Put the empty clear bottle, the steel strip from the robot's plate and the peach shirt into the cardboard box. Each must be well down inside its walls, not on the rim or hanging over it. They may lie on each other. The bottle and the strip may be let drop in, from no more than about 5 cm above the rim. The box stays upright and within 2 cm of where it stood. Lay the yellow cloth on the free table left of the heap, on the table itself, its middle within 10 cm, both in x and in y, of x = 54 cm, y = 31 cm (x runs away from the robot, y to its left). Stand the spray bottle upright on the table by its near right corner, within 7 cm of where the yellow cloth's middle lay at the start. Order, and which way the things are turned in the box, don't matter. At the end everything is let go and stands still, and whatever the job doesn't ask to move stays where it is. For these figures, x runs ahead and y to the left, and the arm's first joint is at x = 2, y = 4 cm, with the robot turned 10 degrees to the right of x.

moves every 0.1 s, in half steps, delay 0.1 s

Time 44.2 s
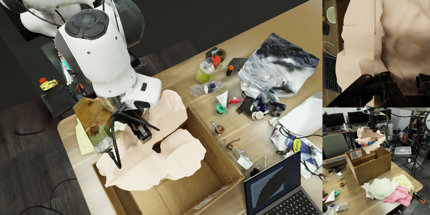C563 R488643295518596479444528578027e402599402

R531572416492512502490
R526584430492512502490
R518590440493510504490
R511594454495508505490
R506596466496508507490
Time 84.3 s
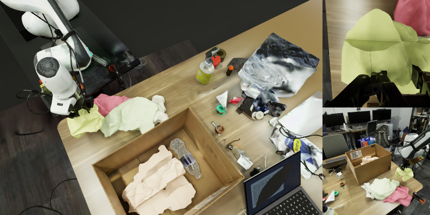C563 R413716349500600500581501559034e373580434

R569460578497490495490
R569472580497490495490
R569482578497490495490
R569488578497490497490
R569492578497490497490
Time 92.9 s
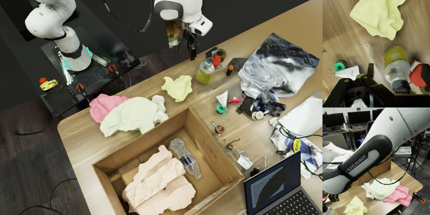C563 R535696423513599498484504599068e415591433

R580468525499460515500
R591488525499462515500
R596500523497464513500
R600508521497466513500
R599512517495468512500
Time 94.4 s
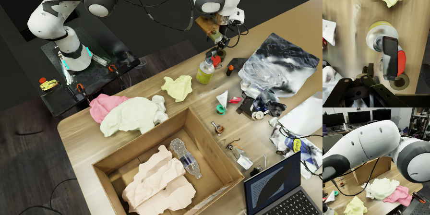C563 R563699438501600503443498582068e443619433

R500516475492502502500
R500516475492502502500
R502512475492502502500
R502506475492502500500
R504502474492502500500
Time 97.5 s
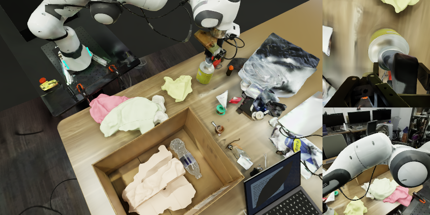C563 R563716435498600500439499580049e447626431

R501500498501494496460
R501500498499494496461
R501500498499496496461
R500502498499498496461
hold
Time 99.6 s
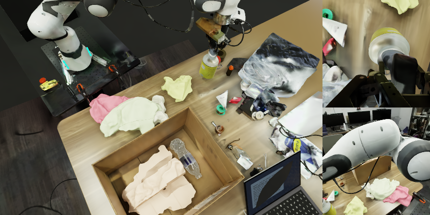C563 R563697433502600497437503578039e443618432

R498474517507500504490
R499476515505502503490
R504480509
R505488505
R504496501
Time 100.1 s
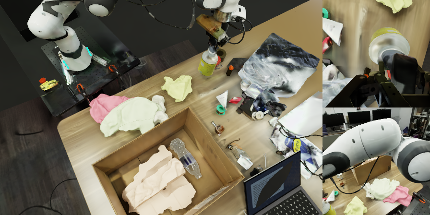C563 R562694435500600500437500578039e443618433

R503502497
R503506497
R501504498
hold
hold
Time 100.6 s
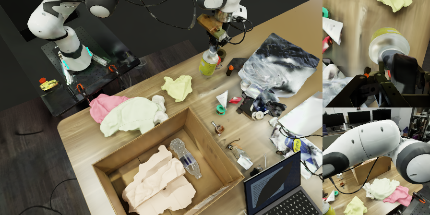C563 R563694435500600500438500578039e443619433

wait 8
R479480489
R460460479500504500490
R440446467500508500490
R422440462500510502490
R409446459500510502490
R401456459500510502490
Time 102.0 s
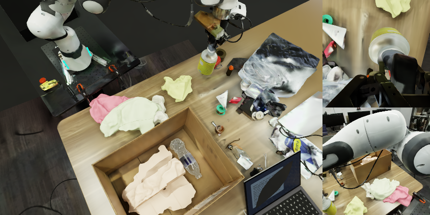C563 R559687430500600500440500580039e438613431

R397468460500510500490
R399478459500510498490
R401488459500510498490
R401494457499508496490
R403500456499508496490
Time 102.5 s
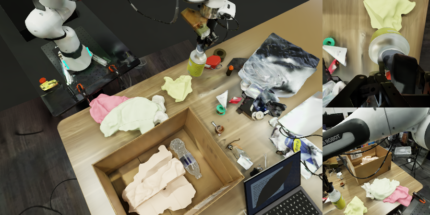C563 R543680422498600500446498584039e425599429

R403502456499506494490
R403504456499506494490
R405502456499506494490
R404502454499506494490
R406500451498504492490
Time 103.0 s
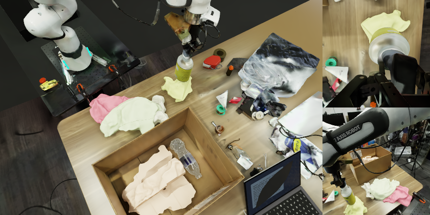C563 R527680414497600500452498587039e412590430

R407498451500504492490
R409498450500504492490
R409496450498506492490
R412496452498506492490
R414496451498506492490
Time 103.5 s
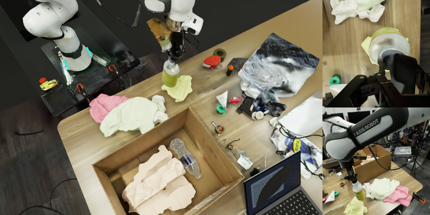C563 R510680405496600501456497590039e401584434

R414496453498504490490
R416496451498504490490
R416496453498504490490
R416496453498504490490
R418496452498504490490
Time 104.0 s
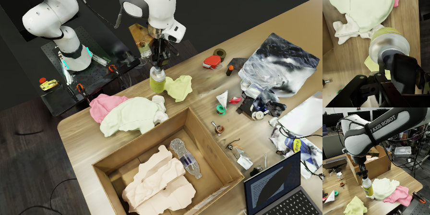C563 R496680397496600501461498592039e391581439

R418496452498504490490
R420494452498506490490
R420494452498506490490
R422494451498504490490
R422494451498504490490
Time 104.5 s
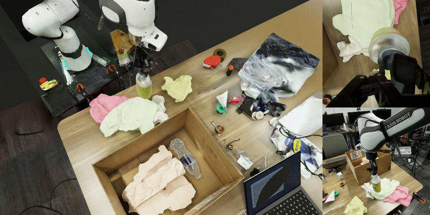C563 R478680387496600501467497594039e382579444

R424494451498504490490
R424496451498504490490
R424496451496504491490
R426494450496504491490
R426494450496504491490
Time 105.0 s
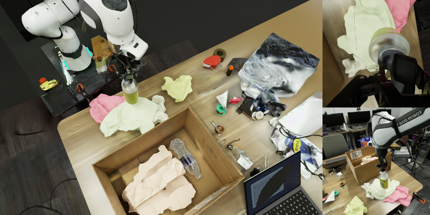C563 R462681378496600502472497596039e375579448

R425494448494504491490
R423494447494504493490
R422494445492504494490
R420494442492502494490
R417494440491502496490
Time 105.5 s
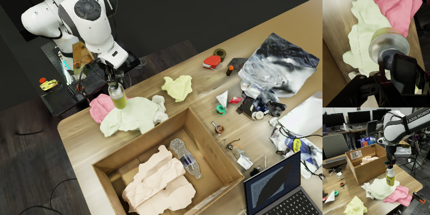C563 R448680371498600504479496598039e370579451

R417494440491502496490e483504523
R417494440491502498490
R417494440491502498490
R417494440491502498490
R417494438491502498490
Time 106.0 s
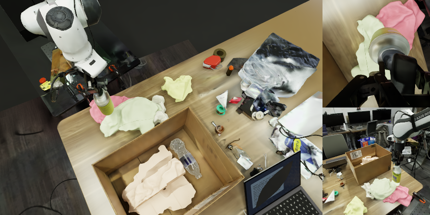C563 R434680363499600504483496599039e368580454

R417496438491502498490
R417498438491502498490
R417506440491502498490
R419514440492502500490
R424530443492502500490
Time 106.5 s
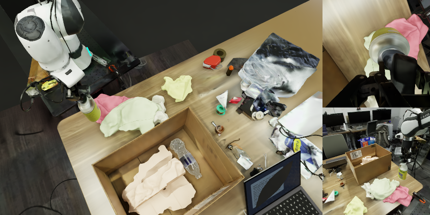C563 R417681353500600504489496599039e366580453

R430544443492500500490
R441564447492498500490
R450576448492498502490
R462586456492496502490
R472592462494496501490
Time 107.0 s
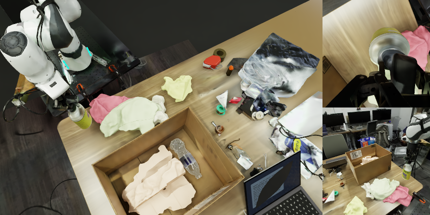C563 R405690347501600503493497600039e367579450

R480590468494494501490
R485582473494494501490
R489568474492494502490
R492554475492494500490
R494544477492494500490
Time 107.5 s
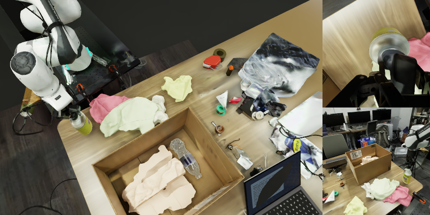C563 R402705346500600503494497600039e371579441

R493532479494494500490
R495526479494496500490
R495522481493496498490
R497522480493496498490
R498516482493496498490
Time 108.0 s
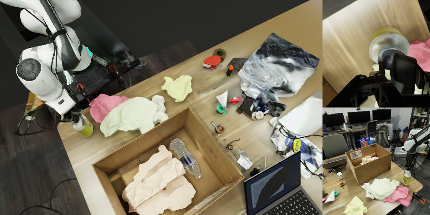C563 R402712345499600503493497600039e373580436

R498516482493494498490
R498516482493494498490
R498516484493496498490
R498512484493496498540
R498508484493496498540
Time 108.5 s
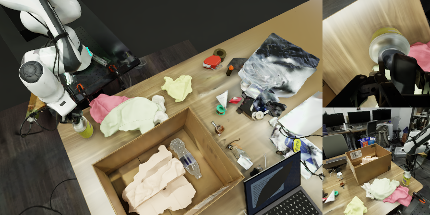C563 R401715345499600503493497600039e374580434

R500504484493496498540
R498502484495496497540
R499502486495496497534
R499502486495496497525
R499502488495496497516
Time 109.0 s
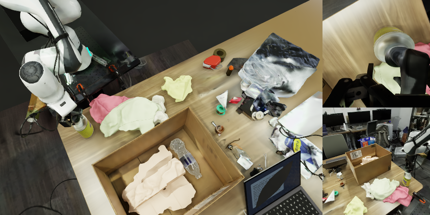C563 R401715344499600501492498600073e374580434

R499504494498498499507
R500506500
R500506502
R500506502
R500506502
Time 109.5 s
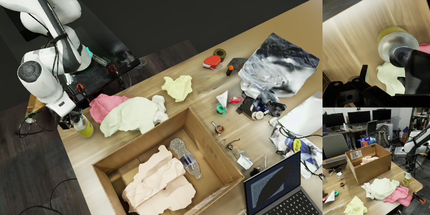C563 R401715342500600500491500600083e374580434

R500506502
hold
hold
hold
hold
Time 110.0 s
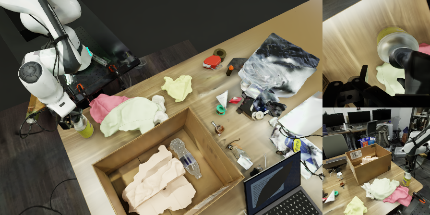C563 R401716343500600500491500600083e374580434

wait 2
R500478500
R500458500
R500430500
R499406502
R498390507
R496386509
R494390510
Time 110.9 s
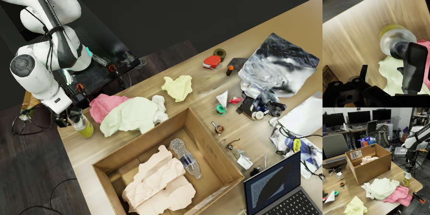C563 R402705341502600499491501600083e371579439

R492398510
R492428510503500505500
R490456509503500505500
R490478509504500507500
R490488509504502507500
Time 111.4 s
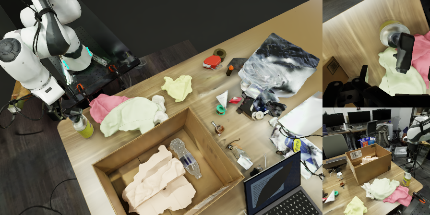C563 R403692342503600498491502600083e367579447

R489490507504502507500
R489490507504502507500
R491490504502502508500
R492490500500502506500
R494494500
